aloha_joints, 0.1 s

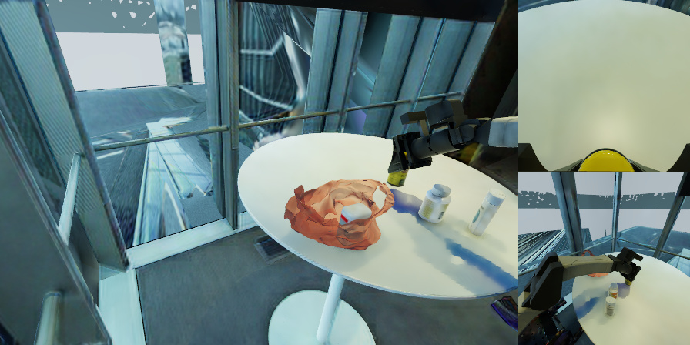R joints -10 143 126 -21 0 0, 639 -110 76, 78 -13 -61, -16 -99 0, 46. Camera 251 599 440, 76 -42 -49, -48 -88 2
[-0.172, 2.491, 2.196, -0.361, -0.007, -0.004, 0.63]

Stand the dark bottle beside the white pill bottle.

[-0.172, 2.468, 2.181, -0.355, -0.005, -0.007, 0.44]
